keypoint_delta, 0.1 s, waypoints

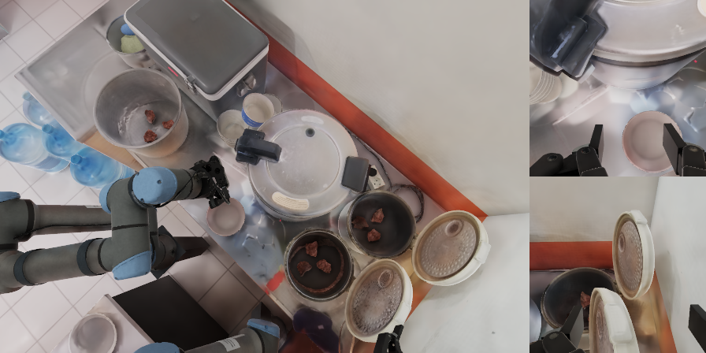R 342 685 -231, 62 53 58, 69 -2 -72, 87. L -134 831 162, 32 93 19, 38 6 -92, 53. Camera 1225, 0 98 22, 100 0 0

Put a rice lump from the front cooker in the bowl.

R505491503 L509499496496500500503501494
